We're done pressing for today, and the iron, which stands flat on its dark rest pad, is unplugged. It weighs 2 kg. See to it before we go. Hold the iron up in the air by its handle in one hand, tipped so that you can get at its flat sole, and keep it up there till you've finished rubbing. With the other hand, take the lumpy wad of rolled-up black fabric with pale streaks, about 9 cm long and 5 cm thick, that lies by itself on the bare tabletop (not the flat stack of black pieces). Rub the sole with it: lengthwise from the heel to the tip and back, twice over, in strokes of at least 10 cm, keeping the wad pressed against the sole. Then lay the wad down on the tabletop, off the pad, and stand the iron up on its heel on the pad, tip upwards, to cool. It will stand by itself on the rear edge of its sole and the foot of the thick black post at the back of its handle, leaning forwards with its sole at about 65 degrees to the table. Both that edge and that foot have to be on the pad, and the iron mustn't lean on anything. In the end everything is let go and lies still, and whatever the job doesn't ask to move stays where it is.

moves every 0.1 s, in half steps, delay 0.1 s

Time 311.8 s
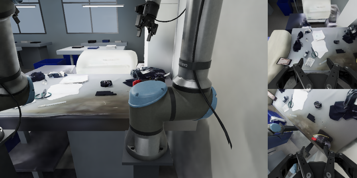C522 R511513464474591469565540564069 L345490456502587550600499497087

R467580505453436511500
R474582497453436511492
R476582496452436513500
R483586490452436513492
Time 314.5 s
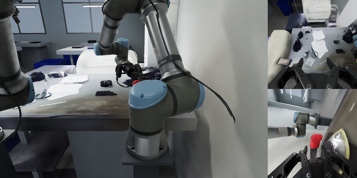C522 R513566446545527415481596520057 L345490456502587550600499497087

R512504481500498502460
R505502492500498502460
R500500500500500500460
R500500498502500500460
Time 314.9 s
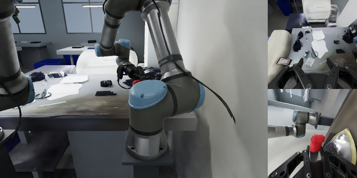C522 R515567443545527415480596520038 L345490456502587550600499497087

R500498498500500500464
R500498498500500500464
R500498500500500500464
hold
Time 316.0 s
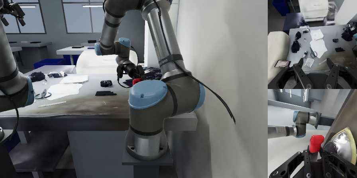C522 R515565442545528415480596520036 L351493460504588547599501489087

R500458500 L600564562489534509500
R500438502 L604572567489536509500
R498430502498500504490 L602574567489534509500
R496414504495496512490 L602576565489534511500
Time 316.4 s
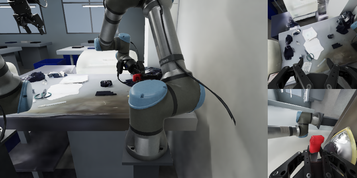C522 R515557442545528415480596520036 L369505471508591540595505468087

R494408503494494519490 L602576565489534511500
R491398507491492531490 L600578564489534511500
R489394509488490539490 L600580564489534509500
R487388511485488545490 L598582564489534509500
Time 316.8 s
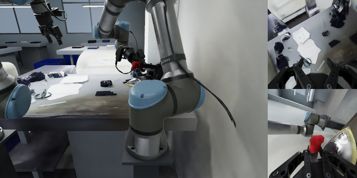C522 R514541443544530416466593515036 L387519483510595531585508448087

R489386511486488543490 L598584562489534509500
R487384513485488545490 L596586562489534511500
R487384511485488545490 L596588562489534511500
R487384511485488545490 L592590562489536511500
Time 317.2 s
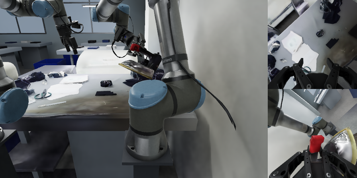C522 R512520446542534416441581503036 L405534494510597522572508431087

R487384511485488545490 L591590559489536509500
R487386511485488545490 L591592557487536511500
R487386509485488545490 L591594557487536511500
R489398509486490541490 L587598555487538511500
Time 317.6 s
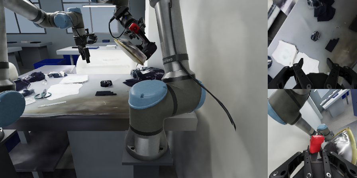C522 R509500447538538416421561491036 L421551505508599512554506416087

R489406511488490537490 L583600555487540511500
R491426509489492529490 L572590547489538511500
R491436507491492525490 L562580540489534511500
R494456503492496517490 L544558527491524507500
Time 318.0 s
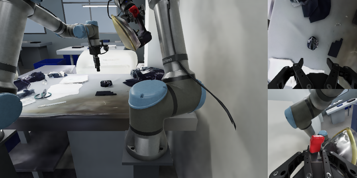C522 R507484449535540415411541482036 L435567514503600504532503405087

R496466504497496514490 L534544522493518505500
R500484502497498506490 L517522510498508502500
R500494502 L508510505
hold
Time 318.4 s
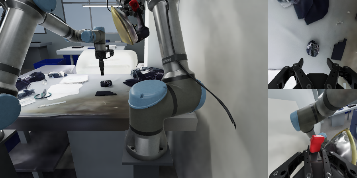C522 R507478450534540415408534479036 L441575517500600500523500403087

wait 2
L508514505500498500500
L515530512500496500500
L520556516500492500500
L522568518500492500500
L515574512500494500500
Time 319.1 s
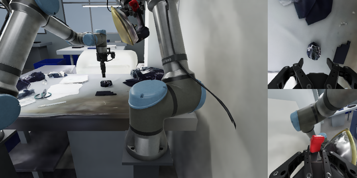C522 R507478450534540415408534479036 L443581519500600500526500403087

L508570505
L502560498
L500552498
L502530500498500500460
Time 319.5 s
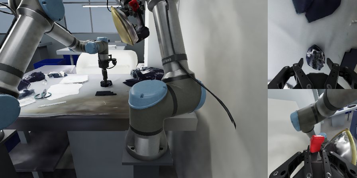C522 R507478450534540415408534479036 L445592520500600500527500404087

L500516498498500500460
L500504500500500500460
L498504500500500500460
L498502500500500500460
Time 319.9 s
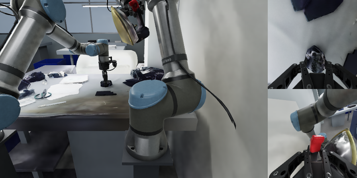C522 R507478450534540415408534479036 L445595520500600500527500404057

L498502500500500502460
L500502500500500500460
L500502500500500500460
hold
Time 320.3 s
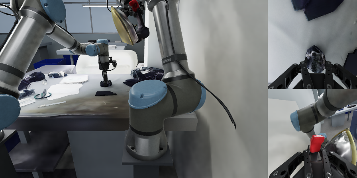C522 R507478450534540415408534479036 L445595520500600500527500404056

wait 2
L500480500
L500458500
L509420495505500492490
L517396492510500485490
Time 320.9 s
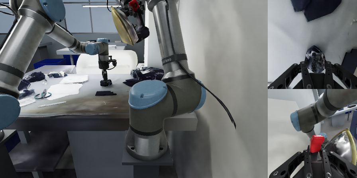C522 R507478450534540415408534479036 L445590520501600500527500404055

L537392472518500464490
L550400459525498448490
L563406438530498437490
L564402428530498437490
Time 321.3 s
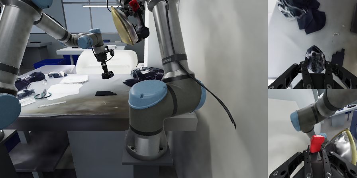C522 R507478450534540415408534479036 L452574514524597511528504404055

L563400414531500435490
L562398408533498435490
L557398397533498435490
L553400393531498435490
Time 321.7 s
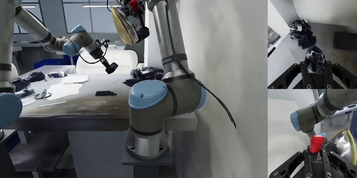C522 R507478450534540415408534479036 L463557499559576528532510406055

L548402386531500435490
L546402386531500435490
L542406384530498437490
L540412385531500435490
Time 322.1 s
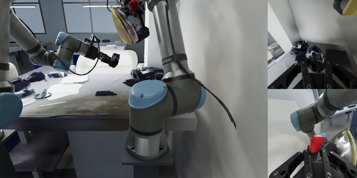C522 R507478450534540415408534479036 L472540479583539541538515409055

L533420389531500435490
L529424392531500435490
L524434402529500437490
L521440414529500437490
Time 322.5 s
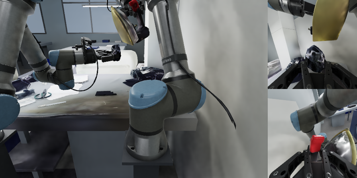C522 R507478450534540415408534479036 L477525459589495544545515412054

L515454435526500444490
L511462447523498450490
L505476466518498466490
L505482474513500473490
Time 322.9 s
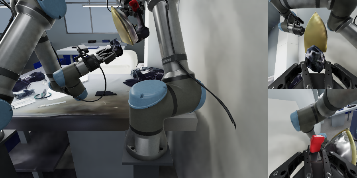C522 R507478450534540415408534479036 L480517447581459541550513415054

L501490488505500486490
L503494494503502494490
hold
hold
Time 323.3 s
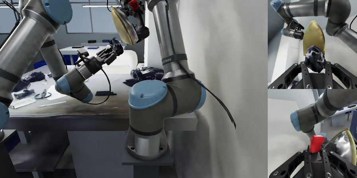C522 R507478450534540415408534479036 L480516445577450539551512415054

hold
hold
L509486509
L518478518498500502490
L524470523498502504490
